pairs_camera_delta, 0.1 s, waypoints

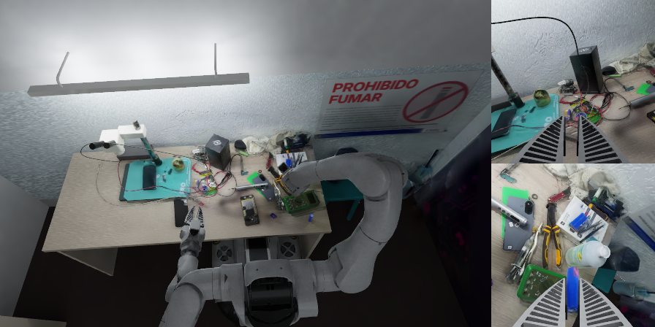R 243 88 1299, 22 8 97, 73 -68 -11, 16. L -222 208 1274, -3 -59 81, 97 19 18, 17. Camera 1367, -2 -53 -85

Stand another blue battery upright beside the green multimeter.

R: position x=+4 y=+19 z=+2 rotation rx=-6.0 ry=+0.8 rz=-6.2 grip=-8 | L: position x=+1 y=+0 z=+0 rotation rx=+0.1 ry=+0.0 rz=+0.2 grip=+1
